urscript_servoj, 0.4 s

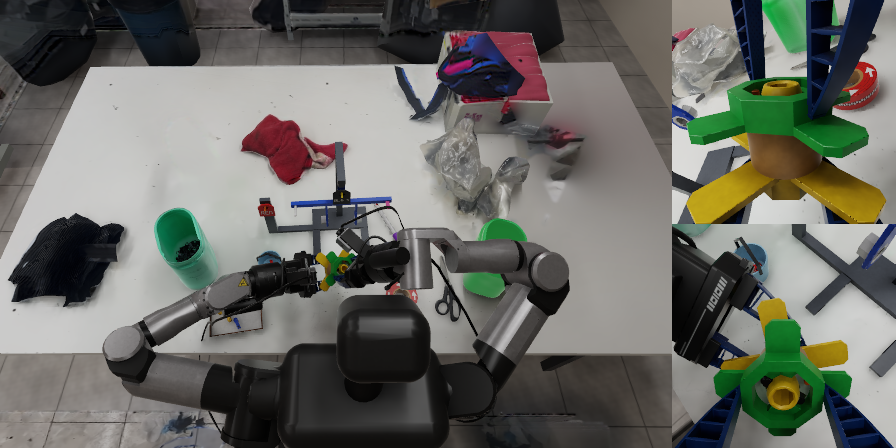R joints -103 -65 54 -128 -97 71 -44, 313 23 180, 31 49 -82, 77 -63 -9, 62. L joints -30 91 -34 -132 -39 -20 1, 337 57 124, 29 -90 -34, -90 -14 -41, 44. Camera -125 43 1157, 51 0 -86, -1 -100 -1
servoj([-1.7907, -1.1371, 0.9425, -2.2420, -1.6932, 1.2315, -0.7641]) # right
rq_move(101) # right
servoj([-0.5308, 1.5901, -0.5877, -2.3061, -0.6893, -0.3435, 0.0210]) # left
rq_move(146) # left

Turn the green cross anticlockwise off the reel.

servoj([-1.7938, -1.1319, 0.9415, -2.2444, -1.6865, 1.2387, -0.7762]) # right
rq_move(142) # right
rq_move(205) # left
